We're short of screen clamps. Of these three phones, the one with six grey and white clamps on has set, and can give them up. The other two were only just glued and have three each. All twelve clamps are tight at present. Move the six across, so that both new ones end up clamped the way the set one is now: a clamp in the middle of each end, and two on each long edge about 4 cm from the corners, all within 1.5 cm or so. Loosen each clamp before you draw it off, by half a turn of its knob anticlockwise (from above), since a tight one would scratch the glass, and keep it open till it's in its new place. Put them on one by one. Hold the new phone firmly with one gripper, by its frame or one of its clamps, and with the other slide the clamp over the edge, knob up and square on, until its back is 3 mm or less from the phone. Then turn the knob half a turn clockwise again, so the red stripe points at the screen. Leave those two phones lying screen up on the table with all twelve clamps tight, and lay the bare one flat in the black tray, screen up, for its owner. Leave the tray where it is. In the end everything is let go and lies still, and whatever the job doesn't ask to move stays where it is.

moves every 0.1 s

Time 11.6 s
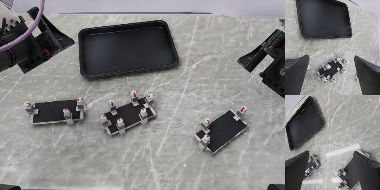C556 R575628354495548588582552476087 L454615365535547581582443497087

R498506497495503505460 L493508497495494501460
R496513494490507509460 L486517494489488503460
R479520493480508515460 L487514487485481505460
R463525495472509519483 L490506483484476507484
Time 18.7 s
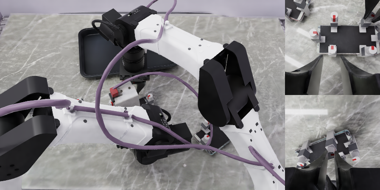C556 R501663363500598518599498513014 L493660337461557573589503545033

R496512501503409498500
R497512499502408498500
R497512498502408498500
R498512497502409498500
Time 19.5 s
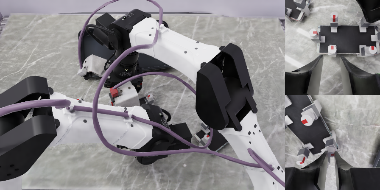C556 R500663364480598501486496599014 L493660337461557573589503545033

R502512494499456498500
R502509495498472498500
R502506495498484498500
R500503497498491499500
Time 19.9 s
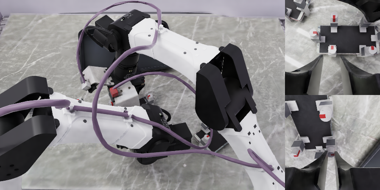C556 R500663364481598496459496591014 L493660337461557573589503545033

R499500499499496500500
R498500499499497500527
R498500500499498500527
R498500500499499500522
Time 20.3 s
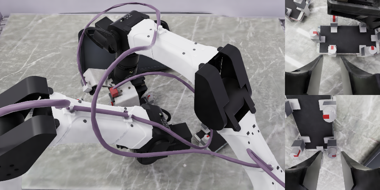C556 R500664363483598494456498590039 L493660337461557573589503545033

R497497500
R496494501
R496493501
R496494501
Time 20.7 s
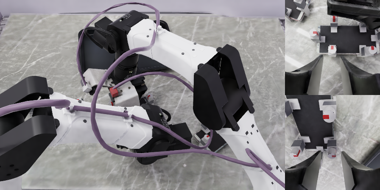C556 R500663364483598494456498590040 L493660337461557573589503545033

R498497499
R500498498
R503497495498502499500
R506496493497505497500
R502488499500517499500
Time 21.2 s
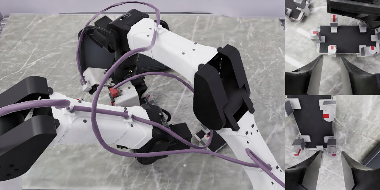C556 R500662363483598494457498590040 L493660337461557573589503545033

R496481505503529501500
R492484509505548503500
R492489511506562504500
R493498509505574506500
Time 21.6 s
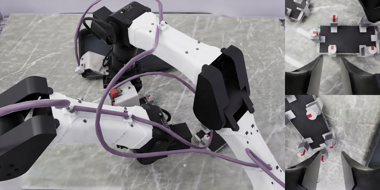C556 R499658364481598504495495600040 L493660337461557573589503545033

R493501509505581509500
R495500507505582512500
R495490509508581515500
R497480509511568516500
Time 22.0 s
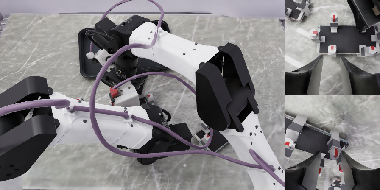C556 R501666361489598513554495584040 L493660337461557573589503545033

R500477508511557515500
R500479508510540512494
R498482509508527509494
R497485511508517507500
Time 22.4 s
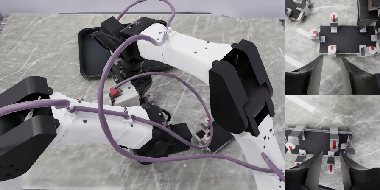C556 R501663359490597523585496553035 L493660337461557573589503545033

R498487510507511505500
R500487509507507504500
R500485510507505504500
R500485510507505503500
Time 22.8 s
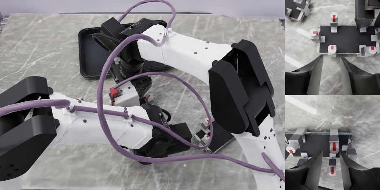C556 R501664359490596524587497549035 L493660337461557573589503545033

R500485509506504503500
R500488508505503502500
R500495504502501501500
R501501502
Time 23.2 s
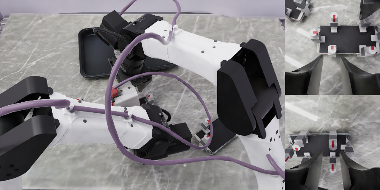C556 R500659361488594531589497546035 L493660337461557573589503545033

R502505500
R502505499
R502505499
R501505499
R501505498
R501505498
R501505498
R501504498
R501504498
R498507501500499500500 L503504503501500499500
R496511504501498502500 L506507506501501497500
R497517505 L504513509
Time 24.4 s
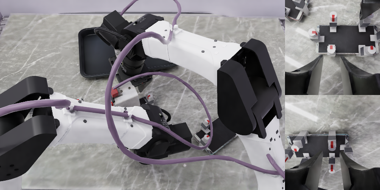C556 R501660361488594531589497546035 L493661338462557573589502545033

R497523505501498501500 L502517511501501499500
R497522505501498501500 L498517512
R495522505500498501500 L496516512501500501500
R496519503 L495515509
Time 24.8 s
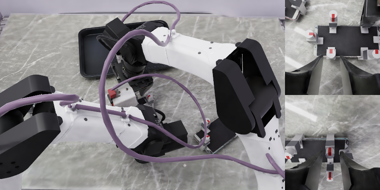C556 R501665362488594531589496546035 L492665340462557573589501545033

R496517503500498500500 L496512508500500503500
R497512502 L498508506
R496507502 L500506505
R496506502 L500506504
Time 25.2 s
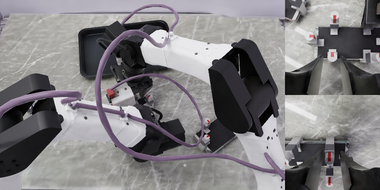C556 R501668362488595530588496547035 L491666340462557573589501545033

R497505501 L501506504
R497505501 L501506504
R497505501 L501506504
R497505501 L501505504
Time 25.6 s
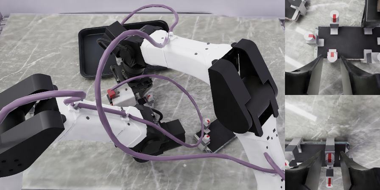C556 R501668363488594531588496547035 L491667341461557572589503545033

R498505500 L501503503
R499503499 L501499503
L502497503
L502497502
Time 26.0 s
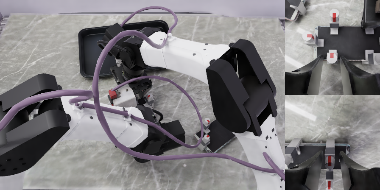C556 R501669363488594530588496548035 L491668341461557572589504545033

R499498500 L502497502
L502498501
hold
hold
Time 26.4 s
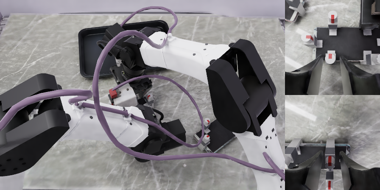C556 R501669363488594530588496548035 L491667341461556573589503545033

hold
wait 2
R499500499500500500466 L499500499500500500468
R499501499500500500466 L499500499500500500468
R499501499500500500478 L496497500502498500479
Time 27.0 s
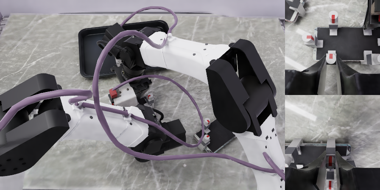C556 R501669363488594530588496548016 L491667342461556573589503545016

R499501499500500500485 L494495502505497500485
R499501500500500501485 L497496500506499502485
R498500501501500501485 L501498497507500504485
R500499499500500500490 L501498498506501504490
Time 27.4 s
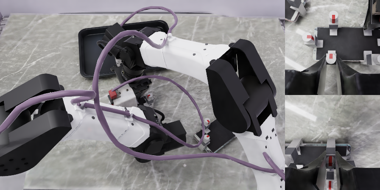C556 R501669363487594531588496548016 L491667341460554574589503546016

R503499496 L499498499506500504490
R501499501499499499490 L498498500504500502490
R500499505 L498498500503500501490
R496499511 L498498500503500501490
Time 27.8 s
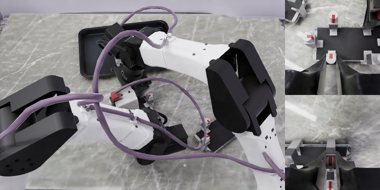C556 R500669363487594530587496548016 L491667341459553575589503546016

R492499518 L498499500
R490499522500500500490 L501502499500501501490
R491499523500501500490 L503505498498502501490
R496499517 L500503500496501499490
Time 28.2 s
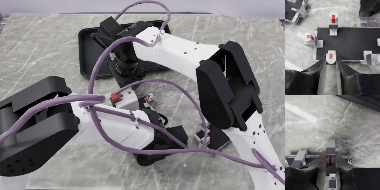C556 R496669369486594531587497549016 L491667341459552575589503546016

R498498513500501500490 L497501502494500497490
R502498506 L497501502494500497490
R504498504 L499501500495500496490
R504498503 L499501499495500496490
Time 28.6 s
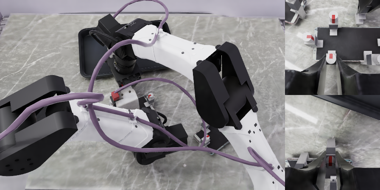C556 R495669371486594531587497549016 L491667342459552575589503546016

R504498503 L499501498495500497490
R504498503 L499501498495500497490
R504498503 L499501498495500497490
R503498503 L499501498495500497490
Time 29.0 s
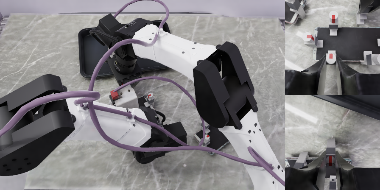C556 R495669371486594531587497548016 L491667342460554574589503545016

R502498503 L499501497496500498490
L499501497
L500501497
L500501497
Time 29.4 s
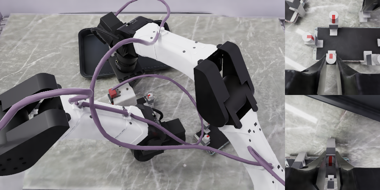C556 R496669372486594531588497548016 L491667342461556573589503545016

L500500498
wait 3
R503499496499500498490 L499500499500500500521
R506499492497500497490 L499500499500500500521
R506486492498499497490 L498500499500500500519
R505473493 L498500499500499501500
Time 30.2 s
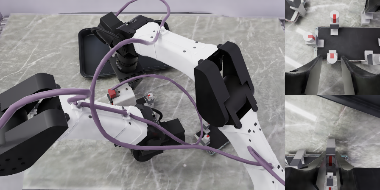C556 R497668371488595529588496548016 L491667342461557573589503546036

R500456502504496503490 L494498497499498502500
R496445508508493507490 L491496494499498504500
R520452502507489505490 L497489490498499503500
R543453495505488503490 L505483487498501503500
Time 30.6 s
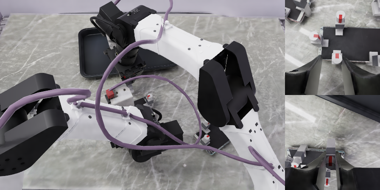C556 R499661371485594530584496554016 L488667340458557571588506547036

R571457488503488502490 L531477485496510499500
R584462487503488502490 L554474484494519495500
R588473486503489502490 L575476484492533491500
R586482484502489502490 L586479486491543490500
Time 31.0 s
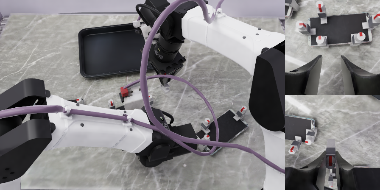C556 R527652366486595526580496559016 L501660335473563573595506530036

R583488484502491502490 L592483487493554490500
R582489483502493502490 L593487488496561491500
R573489486503497503490 L592491487502566493500
R564489487504500503490 L597488487507568491500
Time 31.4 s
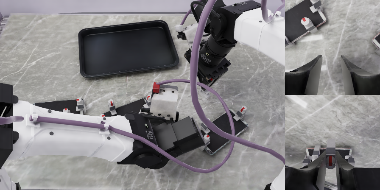C556 R551651361486596524580497560016 L518659330509570571599501486036

R539491491504500503490 L594488488513565490500
R520494493503499503490 L589488488516562489500
R504496495503498503490 L573494492516550491500
R498498495502498503490 L559503495515539493500
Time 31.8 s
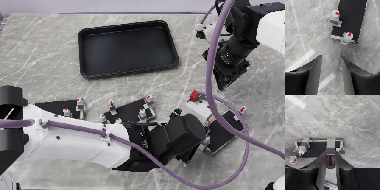C556 R562650360486596526581496558016 L539659324553564556573500431036

R497497495502498503490 L542506497511527495500
R497495496503498503490 L529504500508517495500
R497495497503499503490 L522497503506510494500
R497495496503499503490 L518495504504506493500
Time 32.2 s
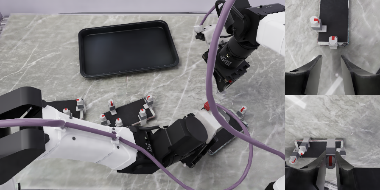C556 R562650359485595526580497559016 L544661322562561549560504420036

R497495497502499502490 L515497504503504494500
R498496499 L513499504503502494500
R498499500 L512499505503502495500
L512500505502501495500
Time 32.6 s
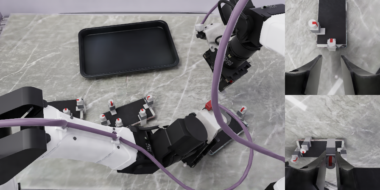C556 R562649358483595528580497560016 L545661322563560549559504419036

L511499504502501495500
L509496503502501495500
L508492502502501495500
L505492502501500496500
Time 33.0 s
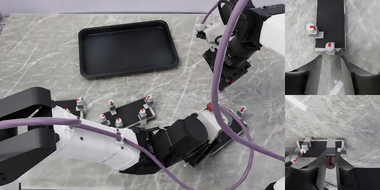C556 R562649359483595528580497560016 L547662323565558549558504419036

L502496501
hold
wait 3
R499504504502500501490 L503502503500500500500
R498508509504500501490 L507505506500500498500
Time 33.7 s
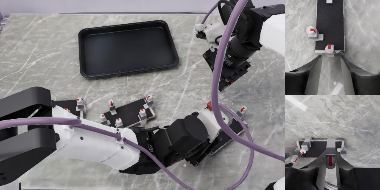C556 R562649359483594528580497560016 L548661323566556549558503419036

R497516509504500501490 L509512509
R497520508504500501490 L512518511500500499500
R498525506 L512515509
R498529505501500501490 L512509507501501499500
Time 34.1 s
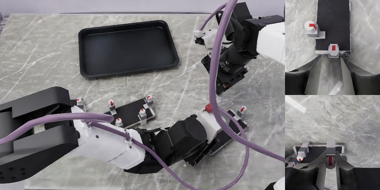C556 R562655359483594530580496560016 L548669326564559549559503419036

R498529505 L513496505502501498500
R498529504500500500490 L514489504502501496500
R499528502 L513488504502501496500
R499525500498500500490 L510490503502501497500
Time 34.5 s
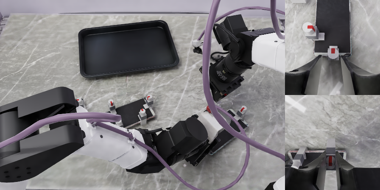C556 R562663358483594529580496560016 L549669326565558549559503419036

R500519501 L509492503
R500515501 L509492503
R499511501 L508493502
R499508500 L505496501
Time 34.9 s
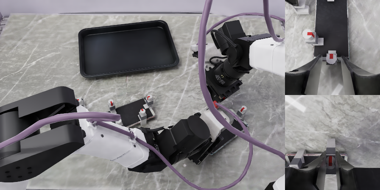C556 R562666358483594529580496560016 L551667327566556550558503419036

R499506501
R499505500
R499505499
R499505499
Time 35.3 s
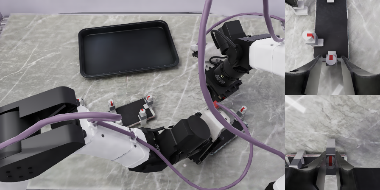C556 R562666359483594529580496560016 L551668327566556550558503419036

R500505499
R500504499
R500502499
hold
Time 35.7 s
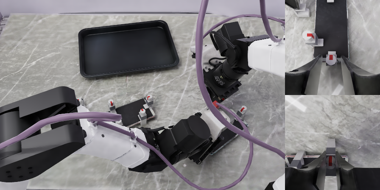C556 R562668358483594528580497560016 L551668327566556550558503419036

hold
hold
R493497511504499503490 L494501505503498504464
R487494521509497506490 L488503511507496507464
R498495505511498508490 L496501502510498509477
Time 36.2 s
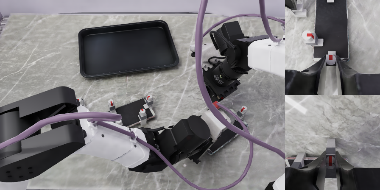C556 R560668360480593531580497560016 L551668327566556550557505418016

R511496486512500508490 L504498493513499510485
R515496479509501506490 L504498494511498509485
R514492484506502504490 L502498495508498506485
R506492499503501502490 L499499498504499503490
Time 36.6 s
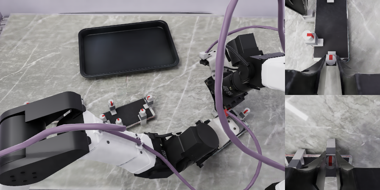C556 R564669354476590536580498560016 L553668326563555555557516419016

R501494505503500501490 L498499501503498502490
R500494504503500501490 L498499501502498502490
R501494505503500501490 L498499501502498502490
R501494504503500501490 L497499502502498502490
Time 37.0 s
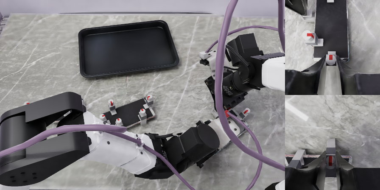C556 R564669354475590537580498560016 L553668325562555555557517419016

R501494504 L498499502
R501494503 L498499502
R500495502 L498499502
R500495502 L499499502
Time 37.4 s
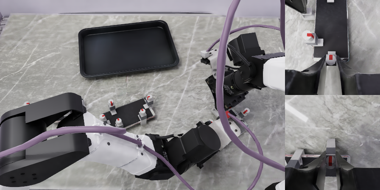C556 R564668355475589538580497560016 L552668325561556556557519420016

R500497501 L499499502
hold
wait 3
R502501498
R505501497500500501490
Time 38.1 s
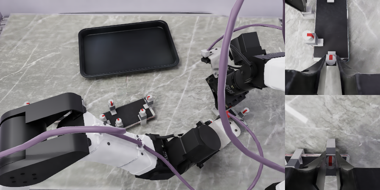C556 R564667355474588539580497560016 L552668326561556557557519420016

R507502493
R508503489
R507503487
R507503488
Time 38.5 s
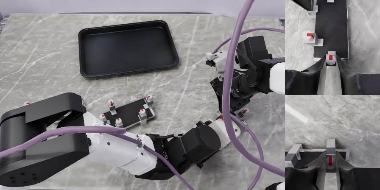C556 R566668352474588539581497559016 L552668326561556557557519420016

R507503489
R507504490
R507504490499501499490
R506504491
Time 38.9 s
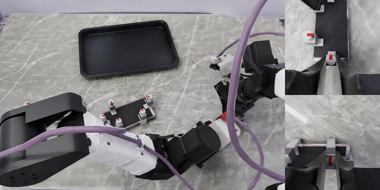C556 R569668349474588540581497559016 L552668326561556557557519420016

R504505492496501498490 L504499496498501497490
R504507492494501497490 L508497493495503494490
R505509490490502494490 L505500495492502492490
R506510487487502491490 L503501498488502490490
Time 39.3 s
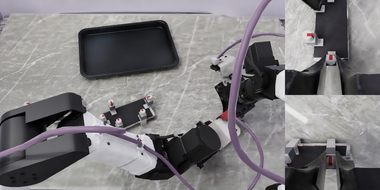C556 R569668349475588539581497559016 L553668325561556556558517420016

R500509497486501490490 L499504500488502490490
R495507507487500490490 L495506503489501491490
R493506505490500492490 L494506501492501493490
R497505501493501494490 L494506499494501496490
